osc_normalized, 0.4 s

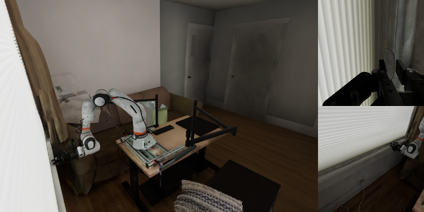R 667 -173 346, 100 0 0, 0 0 -100, 22. Camera 614 1090 1161, -57 -75 -35, -79 61 0

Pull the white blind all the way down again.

[-0.248, 0.003, 0.079, 0.000, -0.006, 0.003, 0.50]
